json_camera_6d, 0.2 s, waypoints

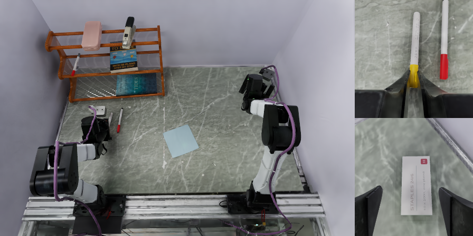R 393 -136 1096, 48 -45 75, 84 47 -26, 83. L -335 55 1036, -3 -42 91, 100 -1 3, 12. Camera 952, 1 -50 -86
{"right": {"position": [0.393, -0.136, 1.096], "rotation": [0.238, -0.762, -0.603, 0.842, 0.471, -0.262], "gripper": 0.083}, "left": {"position": [-0.335, 0.055, 1.036], "rotation": [-0.001, -0.909, -0.416, 0.999, -0.014, 0.029], "gripper": 0.012}}

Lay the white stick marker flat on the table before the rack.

{"right": {"position": [0.393, -0.136, 1.096], "rotation": [0.238, -0.762, -0.603, 0.843, 0.470, -0.262], "gripper": 0.083}, "left": {"position": [-0.337, 0.051, 1.043], "rotation": [-0.022, -0.878, -0.478, 0.999, -0.042, 0.032], "gripper": 0.000}}
